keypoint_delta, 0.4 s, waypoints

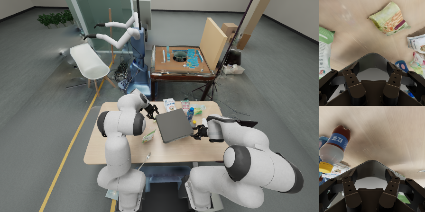R 318 944 483, -59 73 36, -44 9 -89, 60. L -5 944 646, 59 78 -21, 44 -10 89, 60. Camera 1106, 2 78 63, 100 -3 0

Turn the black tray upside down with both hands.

R479564474505512490498498493 L521568488490510472480495477
